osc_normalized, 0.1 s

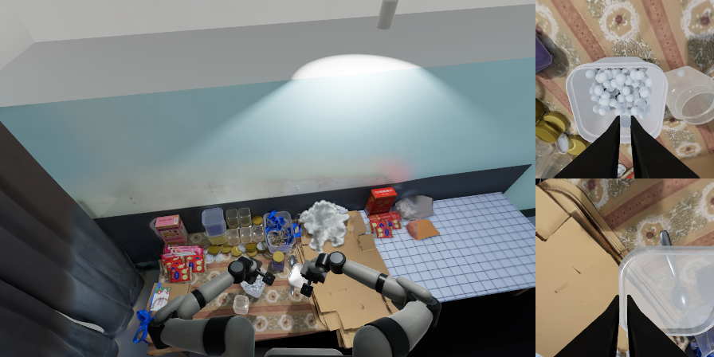R 386 -95 136, -2 0 -100, 44 90 -1, 7. L 399 170 125, 1 -1 -100, -89 45 -1, 10. Camera -80 65 1283, 68 3 -73, 1 -100 -3

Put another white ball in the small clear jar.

[0.000, 0.000, 0.000, 0.000, 0.000, 0.000, 1.00, -0.092, 0.057, 0.017, -0.002, -0.010, 0.000, 0.87]
